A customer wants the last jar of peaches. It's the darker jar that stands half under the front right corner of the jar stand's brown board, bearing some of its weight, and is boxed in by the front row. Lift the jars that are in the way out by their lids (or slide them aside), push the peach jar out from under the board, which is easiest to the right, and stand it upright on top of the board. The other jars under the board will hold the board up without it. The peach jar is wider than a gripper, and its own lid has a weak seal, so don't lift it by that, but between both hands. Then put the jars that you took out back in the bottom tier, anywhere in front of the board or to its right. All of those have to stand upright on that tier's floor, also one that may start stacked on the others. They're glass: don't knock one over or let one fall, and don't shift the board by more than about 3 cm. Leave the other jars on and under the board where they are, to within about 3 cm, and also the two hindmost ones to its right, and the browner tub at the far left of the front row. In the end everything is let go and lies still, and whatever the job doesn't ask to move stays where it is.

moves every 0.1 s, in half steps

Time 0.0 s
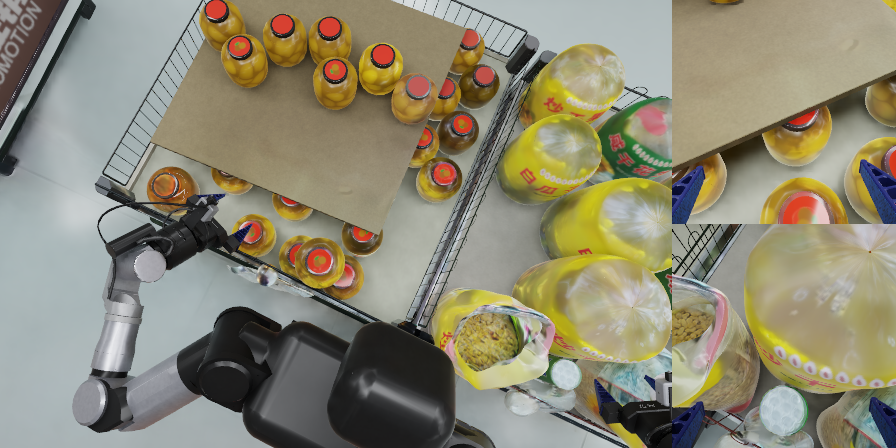C581 R650739211496581558600499508104e601677132 L441770306560557556568500427103e397718204

L510498508491498496500
L519494517483498494500
L536488532470498488500
L549484543455494483500e466466618
L558482547446494479500
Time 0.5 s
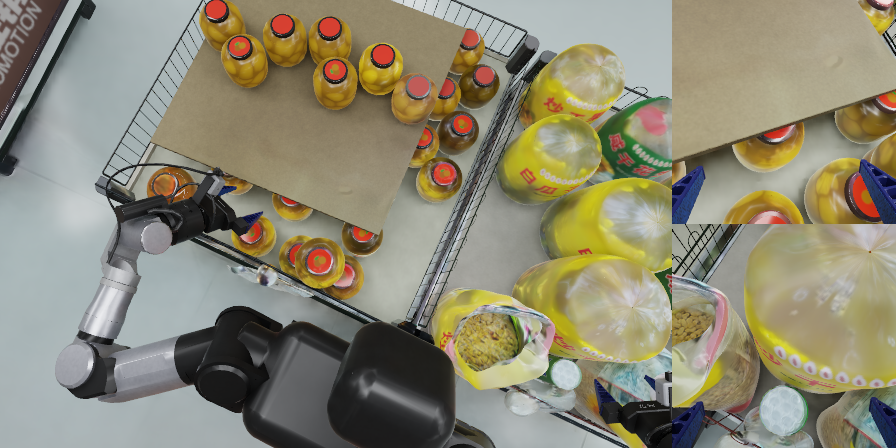C581 R650739211496581558600499508104e601677132 L450768313565565541570471435103e391711222

L564480546440494477500
L560482539437492477500
L555482530437492477500
L551486519437492477500
L549484513438492478500
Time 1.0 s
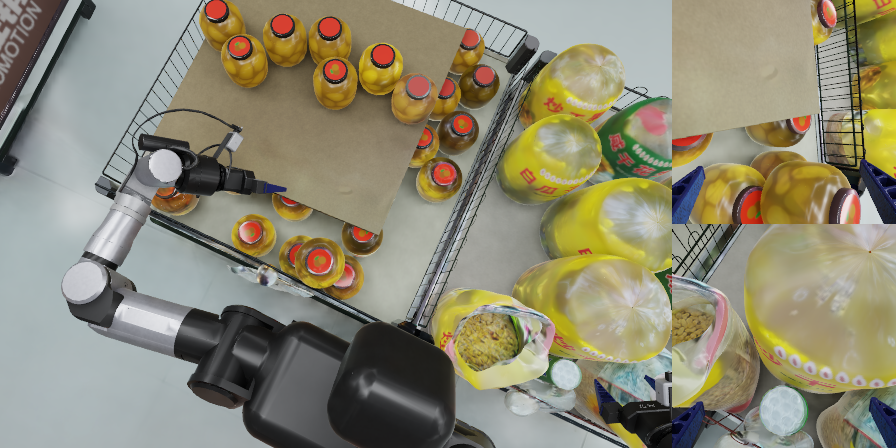C581 R650739211496581558600499508104e601677132 L466762319578562506561426471103e394703255

L541488503446492488500
L537490499457492495500
L542490480464490521495
L546490468468492547495
L549488441470496555500
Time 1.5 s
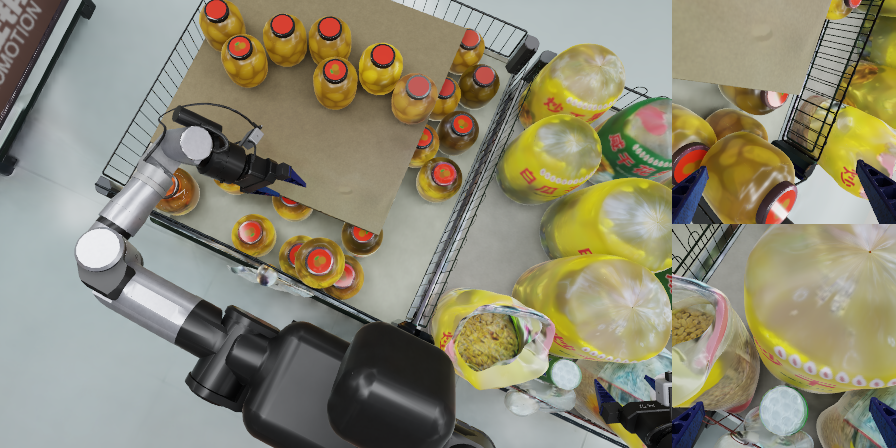C581 R650739211496581558600499508104e601677132 L477760314566574489575435509099e402696269

L547492426468496556500
L542494403466498557500
L543492393468496556500
L533494395474498550500
L526494403477500544500
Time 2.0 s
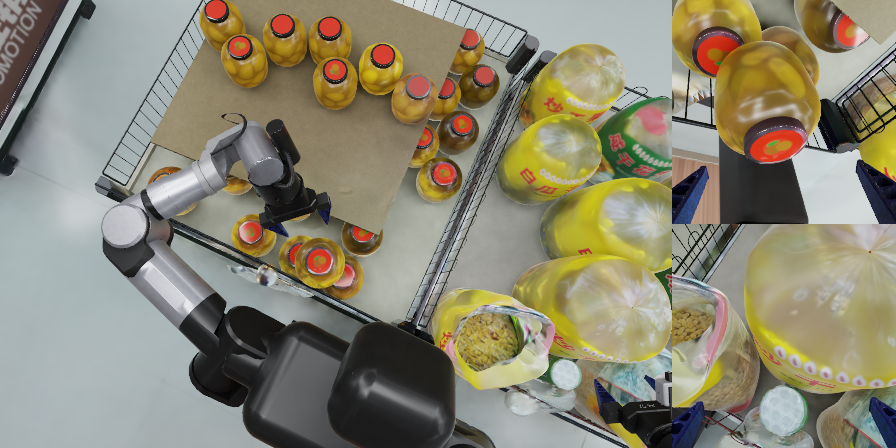C581 R650739211496581558600499508104e601677132 L485759289524591466595486528099e412697281

L516498430483500531500
L511500456490500518500
L504500479496500509500
L502500492e504490502
Le500488500
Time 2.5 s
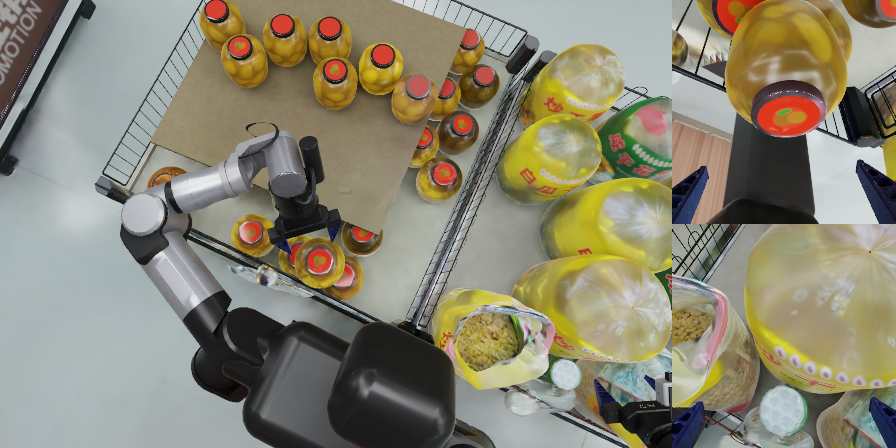C581 R650739211496581558600499508104e601677132 L487759280513591460596499529099e419700286

hold
hold
hold
L504512495
L507526491
L512552481
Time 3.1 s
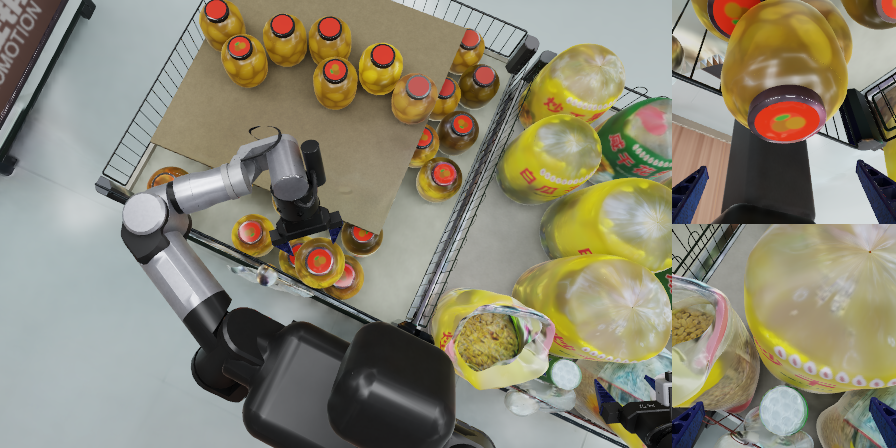C581 R650739211496581558600499508104e601677132 L488763279513591461596499529099e419701286

L517568474
L512564470
L508552474
L505538481
L502528485
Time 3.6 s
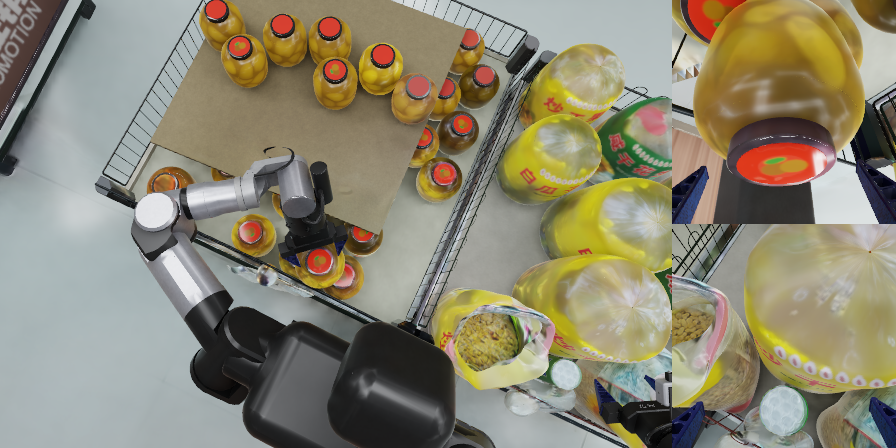C581 R650739211496581558600499508104e601677132 L491776274513591460596499528099e420708286

L500516493498500501460
L500506496498500501460
L500502500500500500466
L500502500500500500483
L500502500500500500483
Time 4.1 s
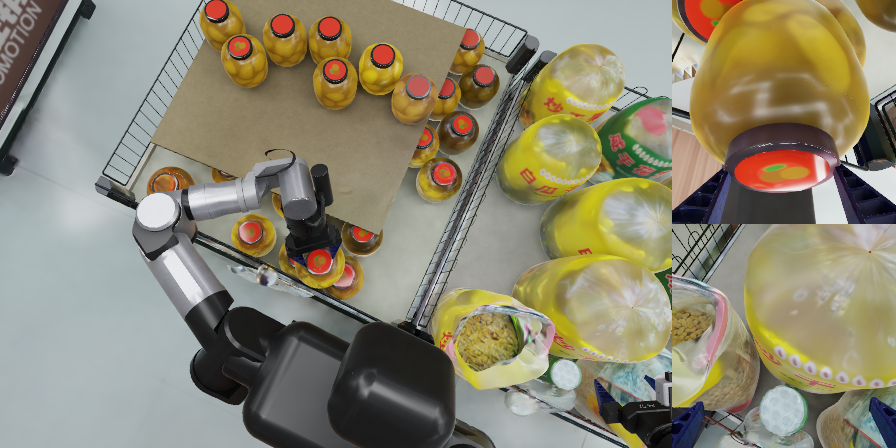C581 R650739211496581558600499508104e601677132 L491777273512591460596500528068e421708287

L500502500500500500483
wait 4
L500488500
L500474500
L502450499500506500490
L508430498499512498490
L528444493501514497490
L546464487501512497490
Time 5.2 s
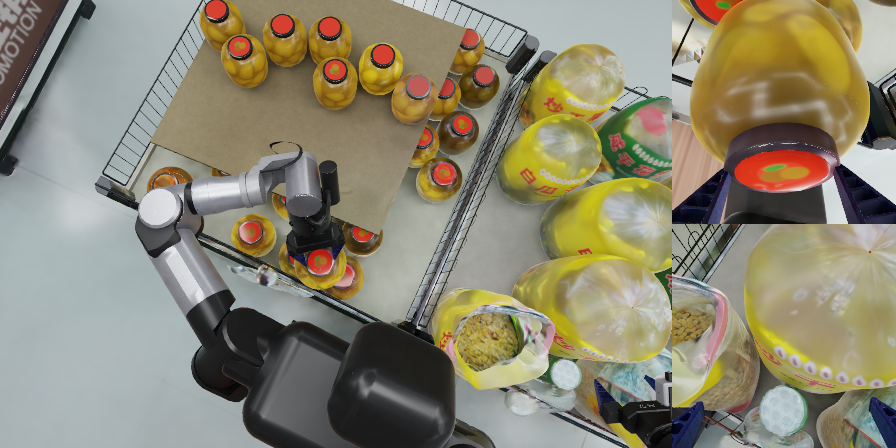C581 R650739211496581558600499508104e601677132 L494767272508591459598500521068e426706289

L571480474501516497490
L586490465500520500490
L603494458499522498490
L607496457501522497490e626498525
L610496458501524497490e630488516
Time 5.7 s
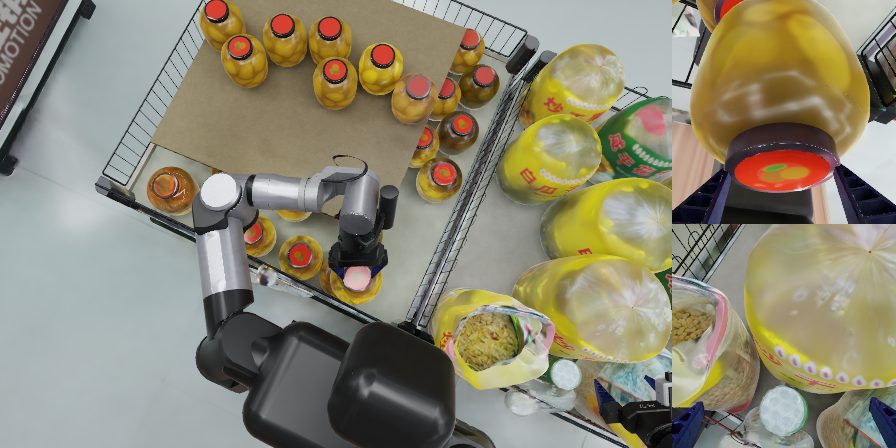C581 R650739211496581558600499508104e601677132 L518767262501591458600500502068e452711296

L608498459500524500490
L596500462500520500490
L583500467500516500490
L559498479500512500490
L542496484500508500490e546472491
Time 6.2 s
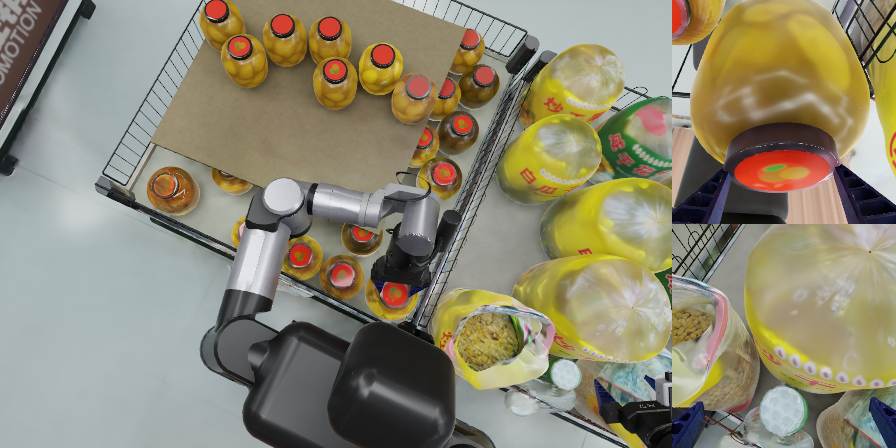C581 R650739211496581558600499508104e601677132 L538769253494591458599500486068e479711294

L520494495e520472498
L508490498
L502492499
L501490497
L502490496
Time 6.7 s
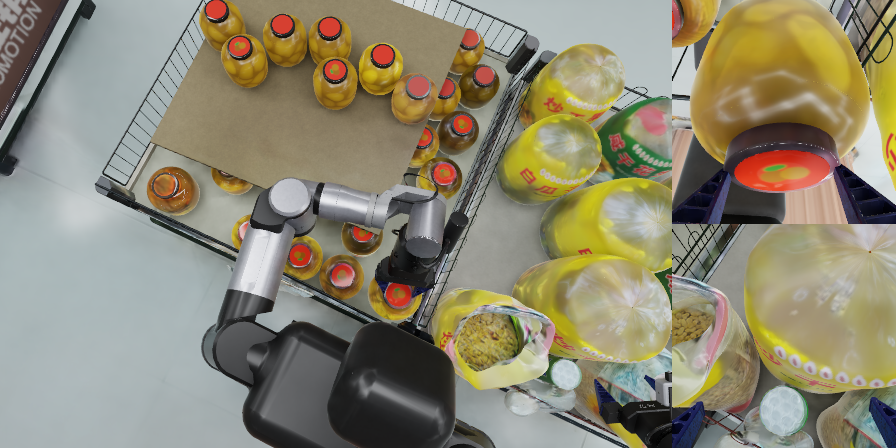C581 R650739211496581558600499508104e601677132 L540769253493591459599501485068e481708294

L502492499
L502494499
hold
hold
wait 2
L502514499
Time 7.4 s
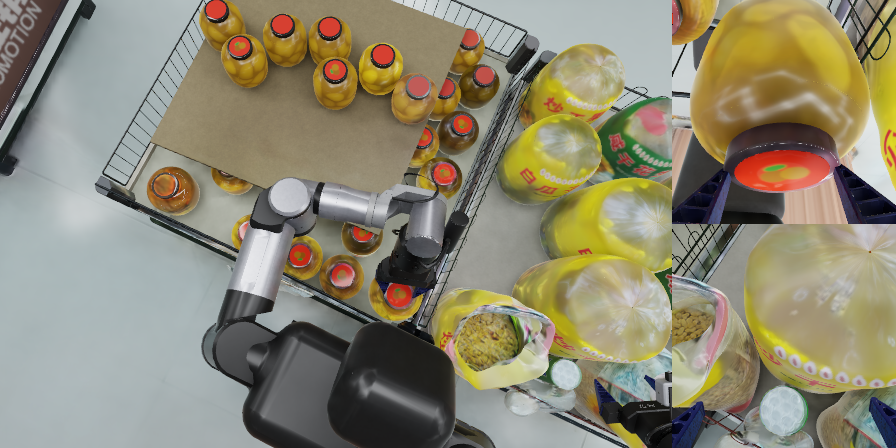C581 R650739211496581558600499508104e601677132 L540768253494591458599500485068e481708294

L503528498
L503560498
L502580499
L497592499
L496594498
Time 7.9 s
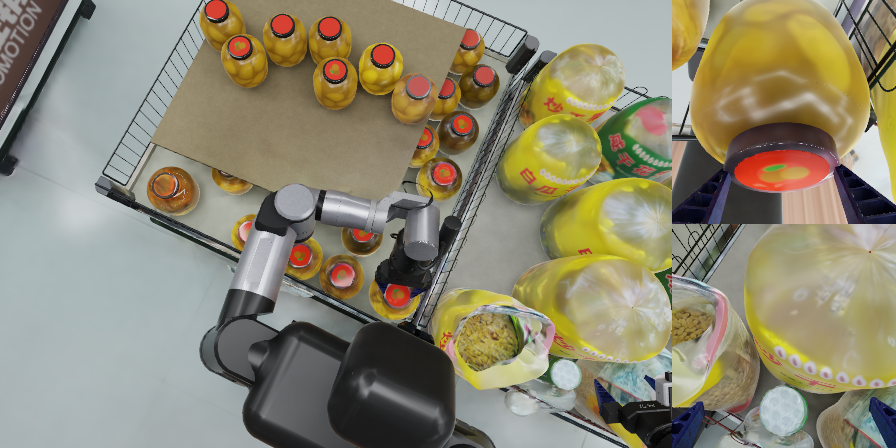C581 R650739211496581558600499508104e601677132 L541785253494591458599499485068e482716291

L496596498
L496596498
L496584498
L496572498
L496550498
